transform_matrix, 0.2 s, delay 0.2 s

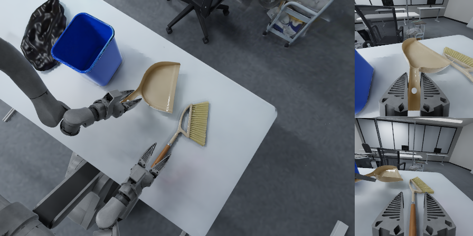R 358 -273 127, 91 -4 -42, -1 -100 7, 70. L 499 -20 86, 70 -16 -70, -25 -97 -2, 45. Camera 364 -351 1104, 15 10 -98, 56 -83 0
right matrix: 0.423 -0.012 0.906 0.358 0.058 -0.997 -0.041 -0.273 0.904 0.070 -0.422 0.127; gripper: 0.070
left matrix: 0.672 -0.246 0.699 0.499 -0.183 -0.969 -0.165 -0.020 0.718 -0.017 -0.696 0.086; gripper: 0.045

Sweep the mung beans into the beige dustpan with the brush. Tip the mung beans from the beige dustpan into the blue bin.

right matrix: 0.423 -0.012 0.906 0.358 0.057 -0.998 -0.040 -0.273 0.905 0.069 -0.421 0.126; gripper: 0.072
left matrix: 0.671 -0.249 0.698 0.498 -0.178 -0.968 -0.174 -0.024 0.720 -0.007 -0.694 0.048; gripper: 0.034
